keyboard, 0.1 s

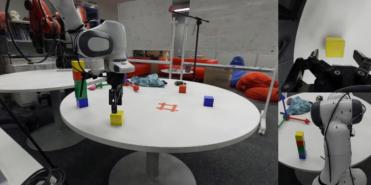R -93 259 620, 0 100 0, 10 0 100, 89. Camera 324, 0 28 96, 100 -1 0

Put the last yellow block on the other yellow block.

> f3
